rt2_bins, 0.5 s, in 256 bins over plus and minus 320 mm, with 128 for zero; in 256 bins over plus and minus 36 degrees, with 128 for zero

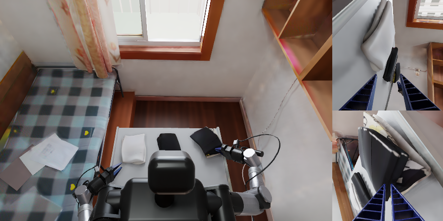R 412 -377 73, 57 48 -67, -42 -53 -73, 11. L 297 294 84, 77 -56 -31, 30 -11 95, 46. Camera -118 -3 1355, 56 -1 -83, -1 -100 1

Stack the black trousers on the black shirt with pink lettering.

0 129 129 146 128 128 128 255 128 128 128 128 128 128 144
